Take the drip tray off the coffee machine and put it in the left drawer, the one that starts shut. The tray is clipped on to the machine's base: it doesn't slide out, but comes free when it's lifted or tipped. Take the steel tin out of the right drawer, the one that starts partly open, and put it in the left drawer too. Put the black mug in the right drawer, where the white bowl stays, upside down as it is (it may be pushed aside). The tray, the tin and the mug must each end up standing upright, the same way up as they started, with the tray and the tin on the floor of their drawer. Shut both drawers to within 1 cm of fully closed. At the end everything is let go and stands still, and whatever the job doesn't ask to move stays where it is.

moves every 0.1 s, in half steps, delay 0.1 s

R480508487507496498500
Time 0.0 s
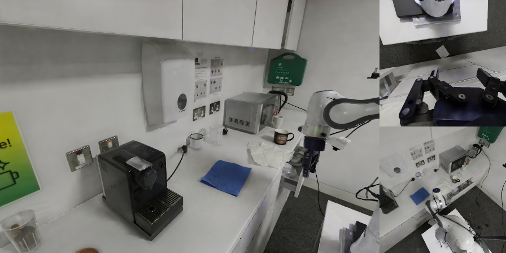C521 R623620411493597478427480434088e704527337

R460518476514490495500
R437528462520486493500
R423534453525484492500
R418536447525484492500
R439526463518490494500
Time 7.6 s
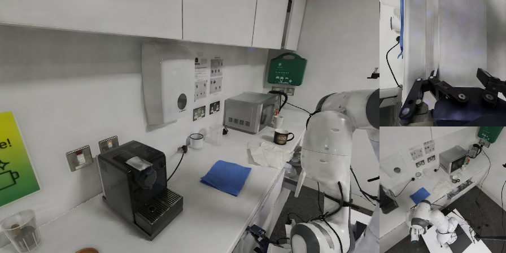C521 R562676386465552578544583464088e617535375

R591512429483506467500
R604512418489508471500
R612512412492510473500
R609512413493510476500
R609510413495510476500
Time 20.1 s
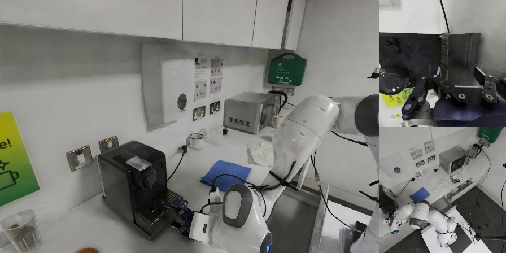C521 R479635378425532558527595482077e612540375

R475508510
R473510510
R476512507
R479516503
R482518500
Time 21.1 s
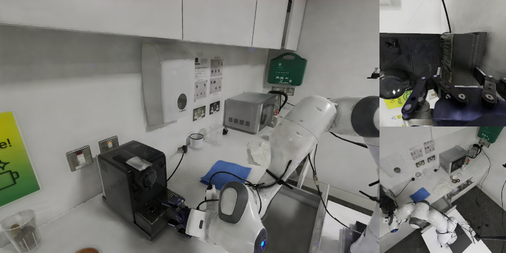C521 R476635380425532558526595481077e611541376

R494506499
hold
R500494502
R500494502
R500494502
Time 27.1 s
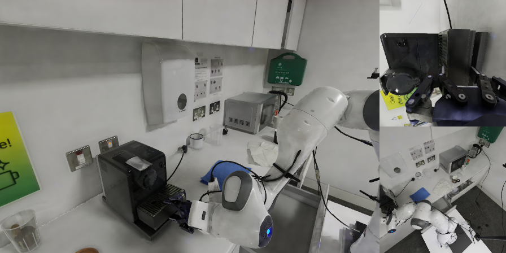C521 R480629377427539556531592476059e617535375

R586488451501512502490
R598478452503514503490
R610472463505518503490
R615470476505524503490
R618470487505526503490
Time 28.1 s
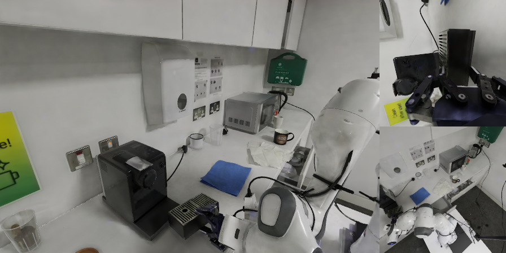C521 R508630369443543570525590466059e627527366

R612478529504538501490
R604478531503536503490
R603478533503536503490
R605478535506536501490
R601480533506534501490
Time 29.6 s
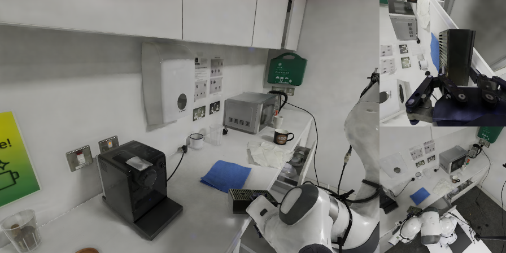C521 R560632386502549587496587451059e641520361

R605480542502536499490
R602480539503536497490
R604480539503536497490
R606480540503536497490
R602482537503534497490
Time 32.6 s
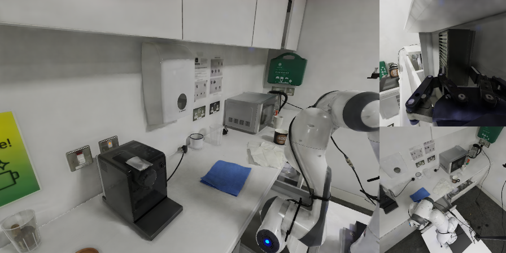C521 R610684409556554563465584459059e616538382

R494522507503492497490
R494518507503492497490
R492510506503492497490
R491506504503492497490
R491506504503492497521
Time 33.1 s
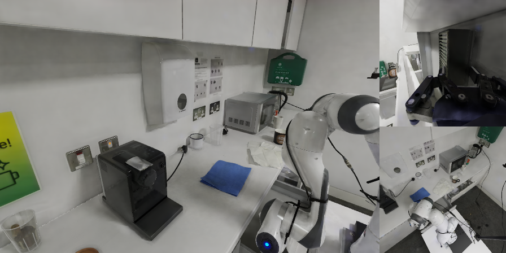C521 R610686409556553564465585459059e614540383

R489504502503494497521
R489504502503494497521
R491504502503494497514
R495504503503494495505
R498504501503494495500
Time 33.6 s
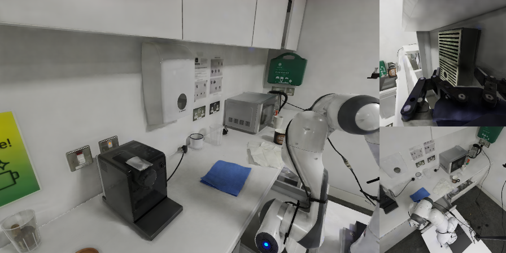C521 R609686409555554564465584459080e614540383

R500504502503494495500
R499502504503494495500
R499502504503494495500
R499500506503494497500
R499500506
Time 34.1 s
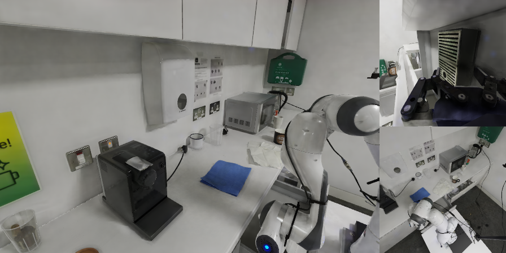C521 R609687409555552565467585459080e613541382

R499498504
hold
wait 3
R491494487
R481488477
R473472467
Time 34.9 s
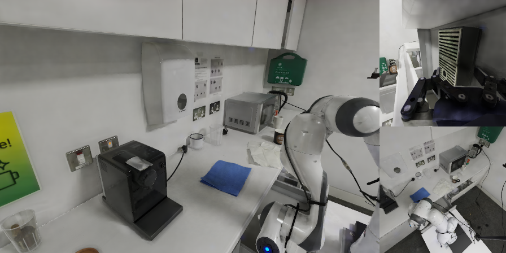C521 R608687409554552566468586459080e612541382

R471456458
R481420460
R491384469
R503356488494504501500
R518338502489502503500
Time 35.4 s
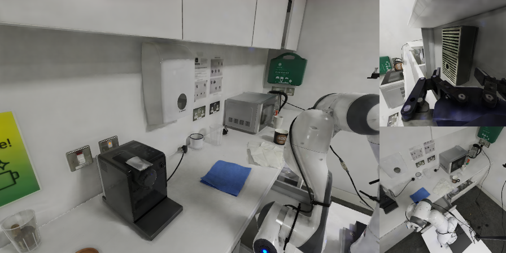C521 R602678405554550568468586461080e617537378

R546352532478502513500
R571370554468500521500
R586408570463500526494
R593438574462500530494
R587460564464500528500
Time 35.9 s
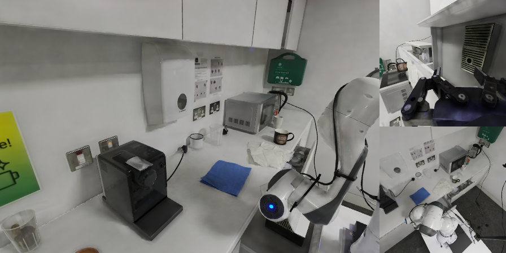C521 R606657413550563560461578451076e643520370

R583474557464500528500
R577480556464498528500
R568484551466498529500
R565484553468498529495
R563482554468498531495
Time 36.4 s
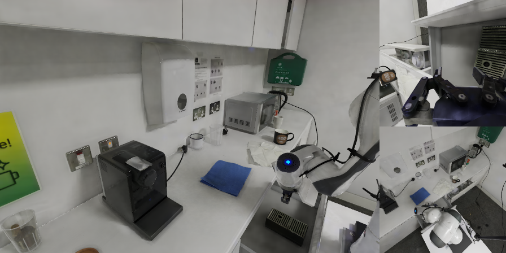C521 R620653429538581544449558437072e667514362

R558484551468498529500
R557484553468498529500
R557484555468498531500
R553486554470498530500
R552486558472498530495
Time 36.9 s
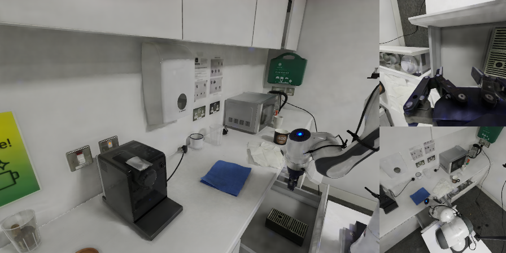C521 R631651440527592528442539428068e678514360

R551484562475498529495
R549484569476498529500
R536484556484498523500
R534488562487498520500
R536492566488498518500
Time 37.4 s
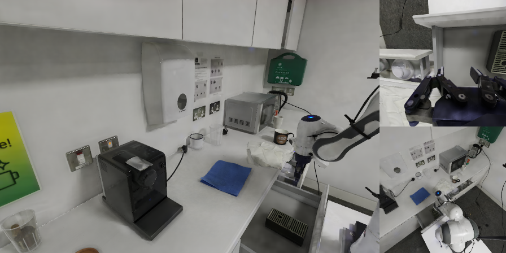C521 R642649451512599512437517424063e683515363

R543496576485498519500
R535498568490498516500
R538500573493498513495
R539500575493498511495
R543500585493498513500
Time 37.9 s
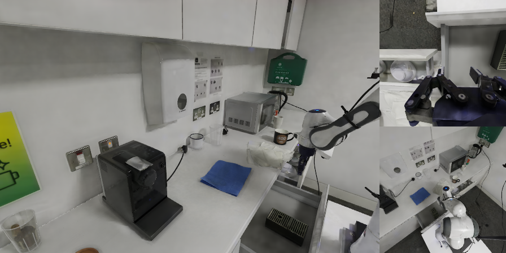C521 R650648462503600505437505423058e682515369

R538500573496498509500
R541502576498498508500
R543502578501498506500
R549502586501498506500
R542502574
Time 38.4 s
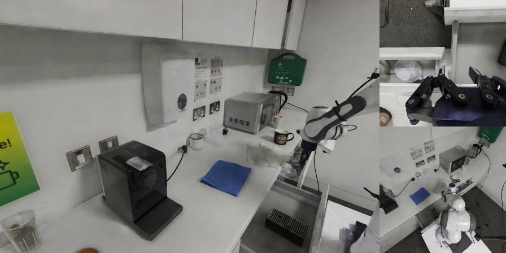C521 R658648473497600503437500423058e678515376

R545504579503498503500
R546504581503498503500
R553504589505498503500
R548504575
R552506576504500501494
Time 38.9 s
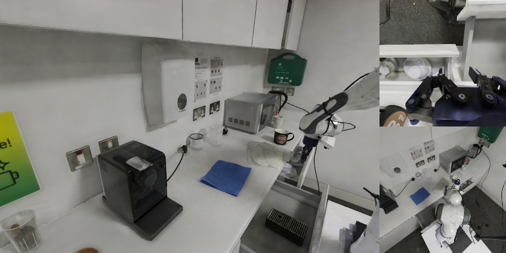C521 R667648487494600505437500422058e668517386

R555506579503500503494
R563506587503500505495
R553506572
R552508574501498502500
R549510578503498505500
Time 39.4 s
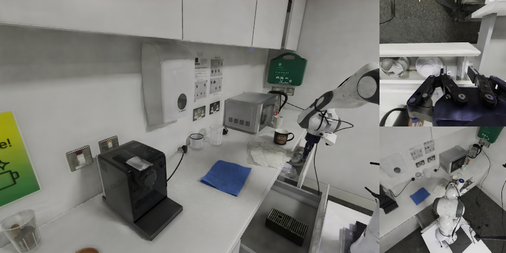C521 R677649499493600507437500423052e660521396

R553508587502498507500
R546508575503498505500
R547510577503500505500
R546512581504500507500
R551512588504500507500
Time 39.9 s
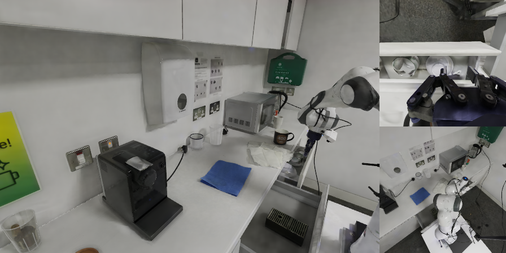C521 R685649511491599508437501423052e657527406

R546512575504498507500
R549512578504498507494
R548512582504498509494
R552512591504498509500
R545512577504500507500
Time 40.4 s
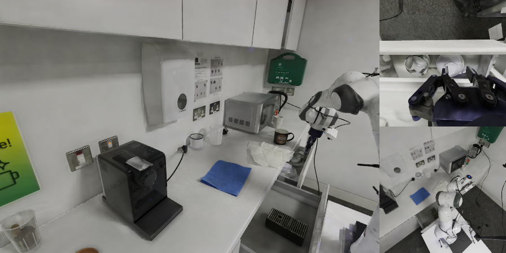C521 R694649523489599510437501422046e659534417

R545526579504500507500
R542538580504500509500
R543546585506498510500
R541566578504498509500
R535582570504498507500
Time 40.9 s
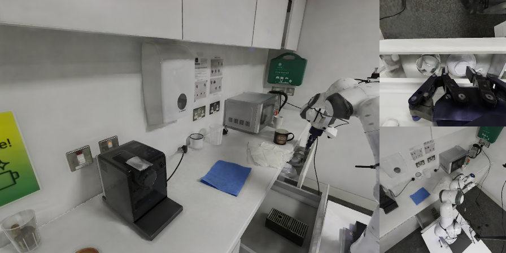C521 R702653533487599511437501422046e662542426

R525586559504500507500
R517590549504500507500
R514590543505500505500
R522568528505500505500
R531546516507500504500
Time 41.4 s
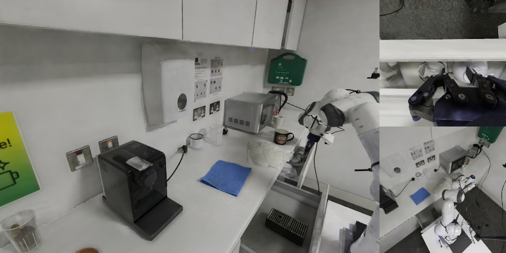C521 R705668539486599510437499422046e665553434

R538524503507500504500
R540508497509500506500
R548504487507502504500
R558504475
R577504455502502499500
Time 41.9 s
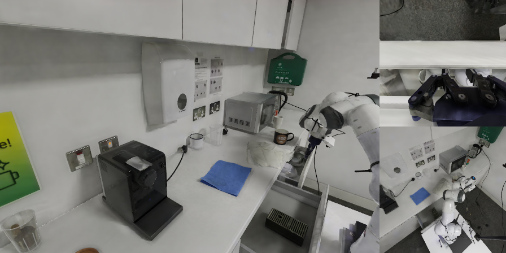C521 R709672539485598510438499422046e668556436

R591504438498502493500
R585502438498502493500
R592502427495502488500
R597502423493500488500
R585500430495500488500
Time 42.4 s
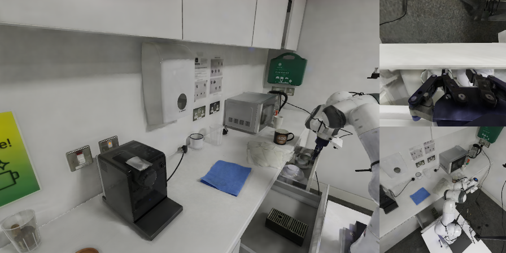C521 R719672533488599507438499422046e670555436

R580500433496502491500
R575498436496502491500
R540496462496500491500
R509494488498500493500
R476494515498500493500
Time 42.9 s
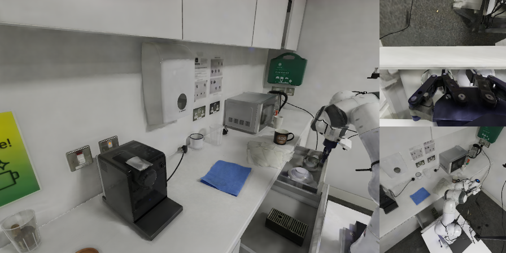C521 R729672525494600503438499422046e671554435

R458492529498502493500
R454492536499504494500
R465496533499504496500
R477500525499504496500
R489504520497504497500
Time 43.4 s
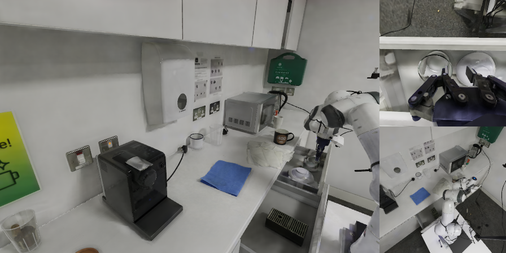C521 R720670530498600502439500421046e667554435

R494506517497506497500
R496506516497506497500
R496506516
R494506515
R495506513
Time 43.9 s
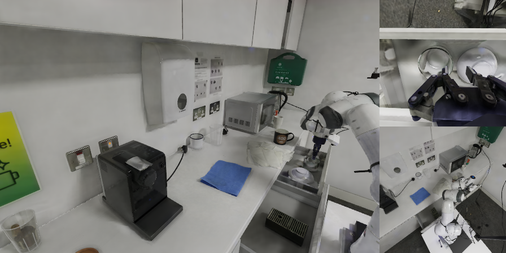C521 R717670533500600501439500421046e665556436

R497506512
R500506508
R505506505
R508506502
R508506500
